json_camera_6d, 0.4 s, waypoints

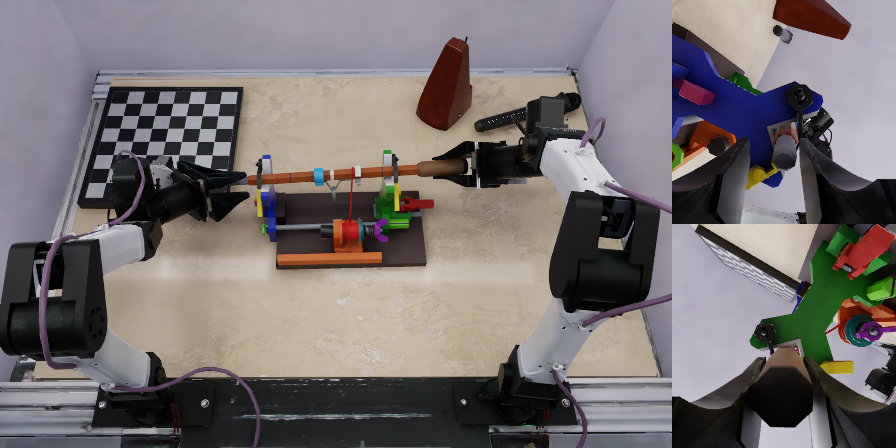R 193 -101 978, -69 2 72, 5 100 2, 28. L -177 -69 978, 70 -40 60, 0 -83 -55, 36. Camera 957, -1 -48 -88
{"right": {"position": [0.193, -0.101, 0.978], "rotation": [0.724, -0.048, 0.688, 0.047, 0.999, 0.020], "gripper": 0.028}, "left": {"position": [-0.177, -0.069, 0.978], "rotation": [-0.717, -0.387, 0.580, 0.000, -0.832, -0.555], "gripper": 0.036}}

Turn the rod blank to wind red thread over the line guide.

{"right": {"position": [0.195, -0.085, 0.977], "rotation": [0.723, 0.283, 0.630, 0.015, 0.905, -0.425], "gripper": 0.017}, "left": {"position": [-0.181, -0.082, 0.974], "rotation": [-0.722, -0.591, 0.361, -0.007, -0.514, -0.857], "gripper": 0.036}}
